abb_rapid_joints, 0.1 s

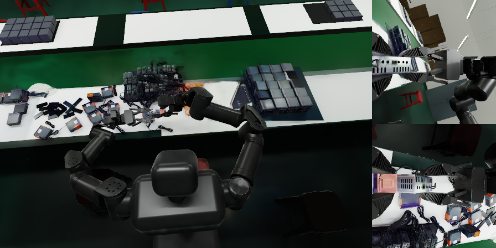R joints 96 -150 -111 -108 -28 57 52, 494 62 229, 19 59 -79, 95 11 31, 28. L joints -58 55 -77 -75 68 -39 -61, 491 136 218, 7 -99 8, -95 -9 -30, 28. Camera -140 -38 1232, 48 -2 -88, -8 -100 -2
T_ROB_R: MoveAbsJ [95.7,-149.8,-111.4,-108.5,-27.9,57.3,52.2], vmax, fine, tool0;
T_ROB_R: g_MoveTo 28.1;
T_ROB_L: MoveAbsJ [-58.0,54.9,-77.2,-75.4,68.4,-39.5,-60.9], vmax, fine, tool0;
T_ROB_L: g_MoveTo 27.6;

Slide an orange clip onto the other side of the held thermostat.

T_ROB_R: MoveAbsJ [96.2,-149.3,-110.8,-108.3,-27.4,57.2,51.9], vmax, fine, tool0;
T_ROB_R: g_MoveTo 23.6;
T_ROB_L: g_MoveTo 0.0;
